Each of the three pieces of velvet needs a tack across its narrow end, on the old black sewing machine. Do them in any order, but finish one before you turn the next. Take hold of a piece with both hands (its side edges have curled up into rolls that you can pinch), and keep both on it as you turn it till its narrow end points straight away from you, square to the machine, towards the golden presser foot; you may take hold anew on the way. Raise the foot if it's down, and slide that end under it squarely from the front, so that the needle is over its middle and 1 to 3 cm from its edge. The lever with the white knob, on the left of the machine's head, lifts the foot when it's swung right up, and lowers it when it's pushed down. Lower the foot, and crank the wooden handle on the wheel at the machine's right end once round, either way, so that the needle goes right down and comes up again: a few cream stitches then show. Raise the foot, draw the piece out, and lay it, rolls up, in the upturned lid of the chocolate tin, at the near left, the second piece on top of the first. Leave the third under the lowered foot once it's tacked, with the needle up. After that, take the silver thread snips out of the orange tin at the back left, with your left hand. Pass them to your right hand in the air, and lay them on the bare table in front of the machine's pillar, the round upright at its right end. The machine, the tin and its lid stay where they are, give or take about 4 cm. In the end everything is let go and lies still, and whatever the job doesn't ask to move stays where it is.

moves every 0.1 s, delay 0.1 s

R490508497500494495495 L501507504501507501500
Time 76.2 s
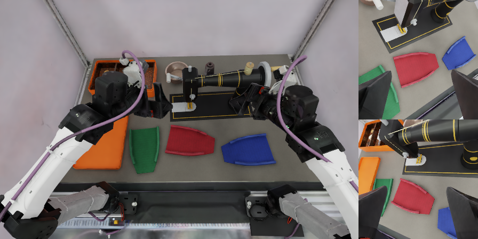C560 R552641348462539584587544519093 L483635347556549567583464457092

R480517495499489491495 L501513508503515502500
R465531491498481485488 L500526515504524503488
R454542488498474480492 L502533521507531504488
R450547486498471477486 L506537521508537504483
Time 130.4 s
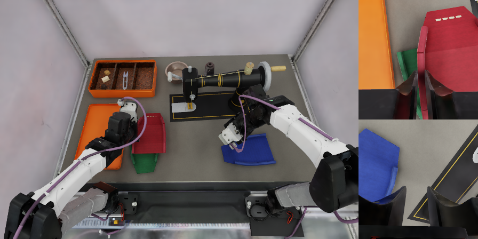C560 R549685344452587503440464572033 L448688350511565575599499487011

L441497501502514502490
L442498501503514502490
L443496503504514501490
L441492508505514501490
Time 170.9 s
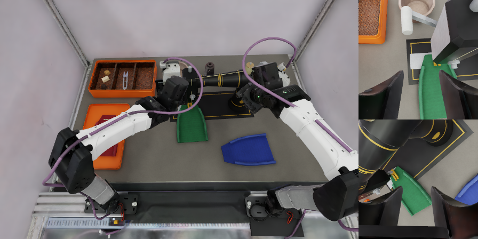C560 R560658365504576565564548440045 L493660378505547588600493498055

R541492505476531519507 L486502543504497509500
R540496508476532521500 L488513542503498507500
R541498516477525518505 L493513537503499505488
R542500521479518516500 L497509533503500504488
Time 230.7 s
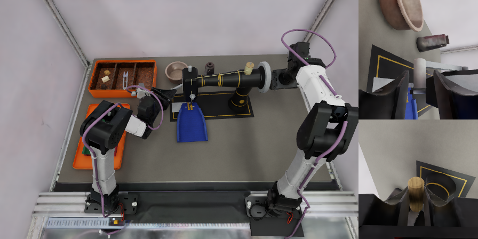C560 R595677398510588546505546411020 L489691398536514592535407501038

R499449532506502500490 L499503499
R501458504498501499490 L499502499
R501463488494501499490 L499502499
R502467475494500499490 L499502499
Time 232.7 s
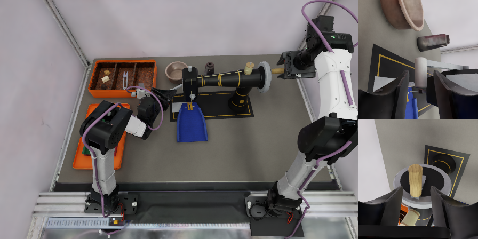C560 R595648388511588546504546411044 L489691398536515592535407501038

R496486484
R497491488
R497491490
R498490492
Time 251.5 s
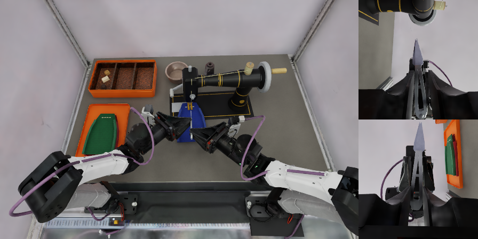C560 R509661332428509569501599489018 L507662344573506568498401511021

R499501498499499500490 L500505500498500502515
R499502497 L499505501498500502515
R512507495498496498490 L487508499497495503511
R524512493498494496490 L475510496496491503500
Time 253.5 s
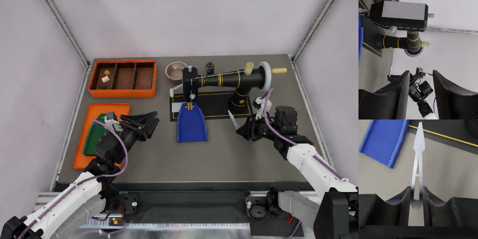C560 R560689346445558560583530548018 L477656346547505588494401508035

R537531505508474468490 L500506500
R535531507508475470490 L499503500
R525533505505484480490 L499502500
R518534504502493491490
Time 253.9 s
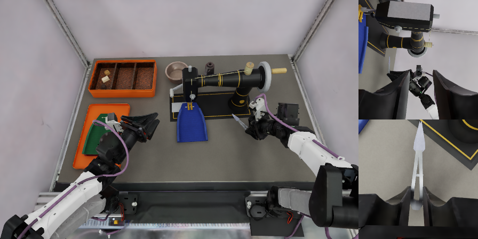C560 R570697350451569553574501567018 L477658346547507588495401510035

R510533497498498497490
R505533490495500500490
R501526486494500501490
R501518487495500501490
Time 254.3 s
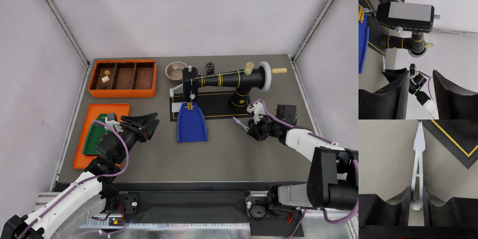C560 R574705352453571552571496570018 L476658346546507588495401511035

R501511489496501501490
R501509488496501501490
R500510486495501501490
R500511485495501501490
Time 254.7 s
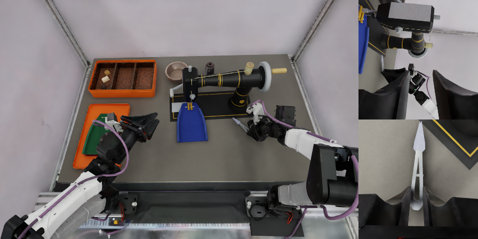C560 R574706352453571552571496570018 L476658346546507588495401511035

R500509487495501501490
R501505491497501501490
R501501496
R500501496
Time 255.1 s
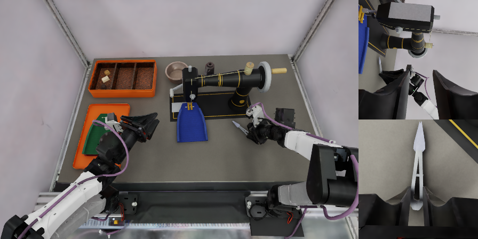C560 R574708350453572550571498570018 L476658346546507588495401511035

R499501496
R499501496
R499501496
R499501497
R499501498
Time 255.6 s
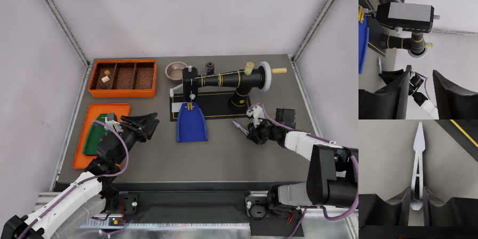C560 R574708349453572550571498570018 L476658346546507588495401511035

R500501498
R500501498
R500501498
R500501498
R499501498
R500501498
R500501499499500501514
R500500499
R499500500499500500519
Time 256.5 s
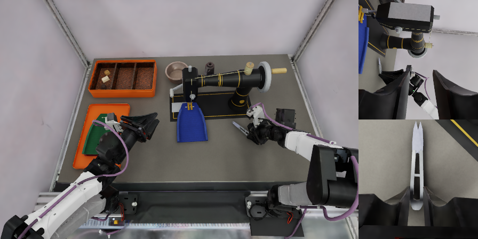C560 R574708349453572550572498570025 L476658346546507588495401511035

R498500500499499500509
R498490500500499500512
R499480500500500500507
R501466498500500500505
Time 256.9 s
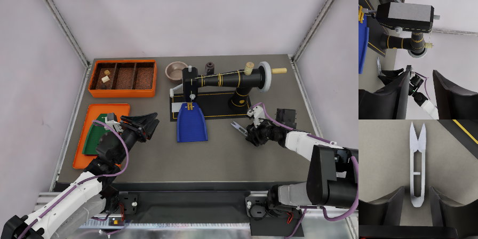C560 R574708348452573549572500570041 L476658346546507588495401511035

R504453501
R513442496505500500500
R520439485505499499500
R522448478503498499500
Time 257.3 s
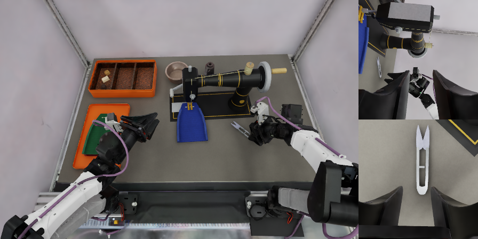C560 R576697345453574549573501568044 L476658346546507588495401511035

R517456476502496499500
R507472484501495500500
R502484492501495500500
R499490500503495500500
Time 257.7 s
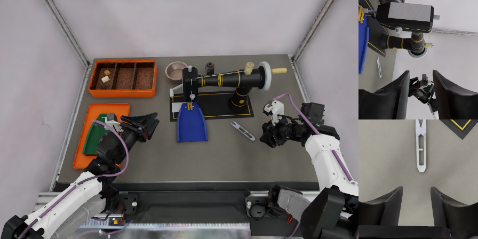C560 R581686338454575548574502567044 L476658346546507588495401511035

R499489506505496500500
R500488510507496499500
R501487512508497499500
R501488512507497499500
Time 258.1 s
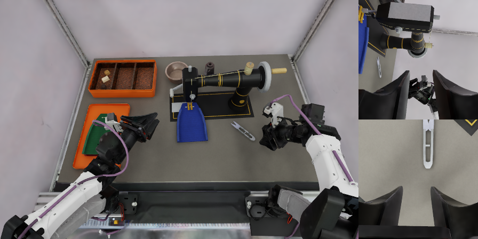C560 R581686336452575546573504569044 L476658346546507588495401511035

R501491510506498499500
R501495507504499500500
R501498505
R501499503
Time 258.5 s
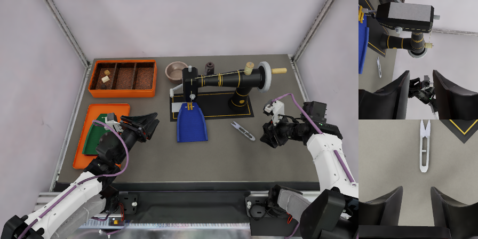C560 R581684338452573548571501570044 L476658346546507588495401511035

R501500502
hold
hold
hold
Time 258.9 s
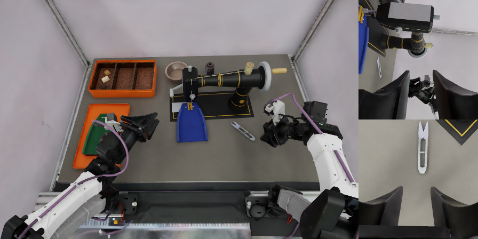C560 R581683338452572549571500570044 L476658346546507588495401511035

hold
hold
hold
hold
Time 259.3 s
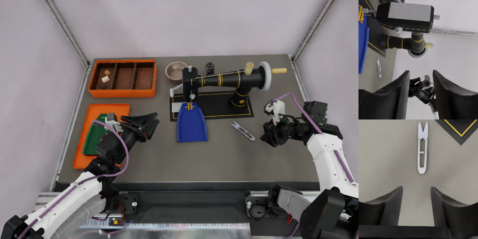C560 R581683339452572549571499570044 L476658346546507588495401511035

hold
hold
hold
hold
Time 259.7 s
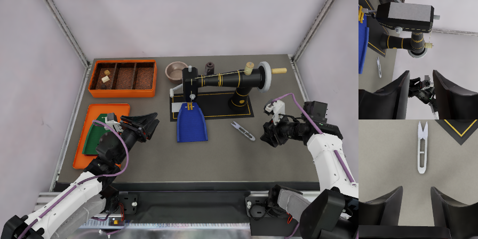C560 R581683339452572549571499570044 L476658346546507588495401511035

hold
hold
hold
hold
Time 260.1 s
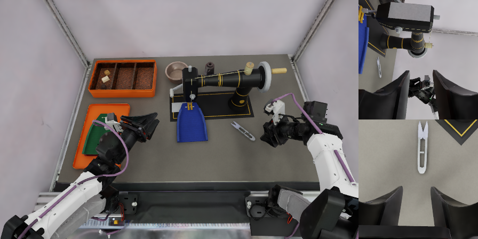C560 R581683339452572549571500570044 L476658346546507588495401511035

done
